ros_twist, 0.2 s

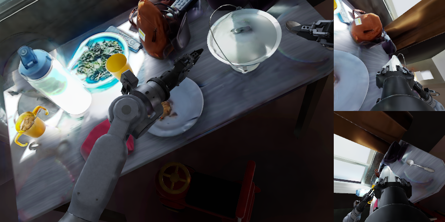R 579 -466 142, 82 42 -39, -17 -48 -86, 32. L 660 -204 146, 48 -81 -34, -17 -47 87, 30. Camera 141 -97 844, 50 6 -87, -37 -89 -27

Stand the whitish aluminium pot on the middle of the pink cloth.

right_twist: {linear: {x: 0.066, y: 0.041, z: -0.031}, angular: {x: 0.02, y: 0.00, z: 0.00}}
right_gripper: {position: 0.031}
left_twist: {linear: {x: 0.036, y: -0.066, z: -0.031}, angular: {x: -0.01, y: 0.01, z: 0.00}}
left_gripper: {position: 0.030}
